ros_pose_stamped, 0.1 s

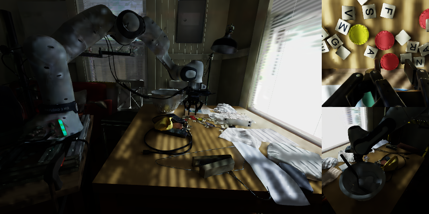R 726 26 28, 0 0 -100, -87 49 0, 42. Camera 182 -676 324, 38 88 -28, 92 -40 2
pose: {position: {x: 0.7263, y: 0.0257, z: 0.0280}, orientation: {x: 0.503, y: -0.864, z: -0.001, w: 0.002}}
gripper: {position: 0.0421}

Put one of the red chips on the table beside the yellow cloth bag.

pose: {position: {x: 0.7281, y: 0.0248, z: 0.0200}, orientation: {x: 0.501, y: -0.865, z: 0.001, w: 0.000}}
